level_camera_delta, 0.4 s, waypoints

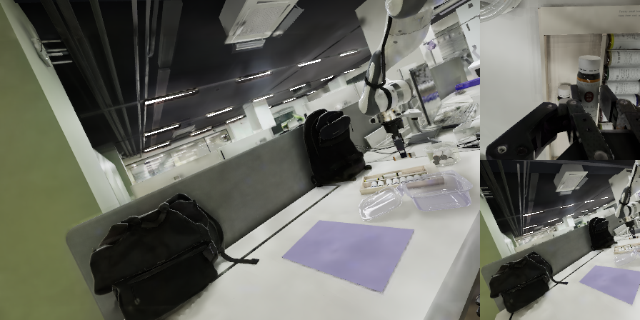R 668 315 887, 0 100 0, -62 0 -78, 22. Camera 430, -2 6 100, 92 39 0

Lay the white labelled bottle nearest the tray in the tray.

R502536496500500500478
